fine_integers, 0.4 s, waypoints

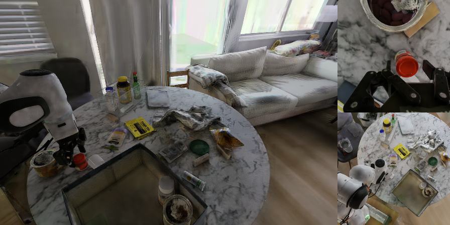R 369 -5 48, 0 0 -100, 87 50 0, 68. Camera 232 -527 556, 67 48 -57, 59 -81 1
36927,-457,4817,15775,27148,-24,6795

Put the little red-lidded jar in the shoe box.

37036,-640,2579,15864,27133,7,6818
